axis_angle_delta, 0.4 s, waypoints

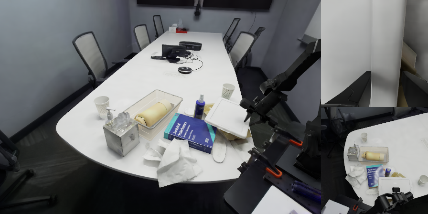R 262 -187 84, 29 20 -93, -89 -29 -34, 23. Camera 70 572 602, 63 -53 -57, -63 -77 3

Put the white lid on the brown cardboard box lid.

position: 0.0 0.0 -1.5; rotation: -0.65 -0.27 -0.71 0.1; gripper: 0.0
